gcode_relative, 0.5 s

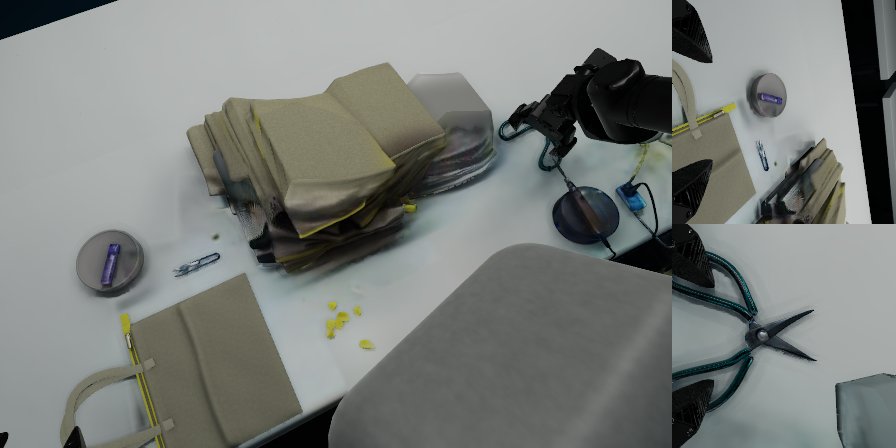R 419 -588 3, 9 -25 -96, -93 -37 0, 89. L 273 453 224, 77 -29 -57, -36 -93 -1, 92. Camera 158 59 860, 31 -15 -94, -44 -90 0

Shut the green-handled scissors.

T1 G91 G1 X-1.5 Y2.5 Z8.4 A0.2 B0.2 C0.1 S49.0
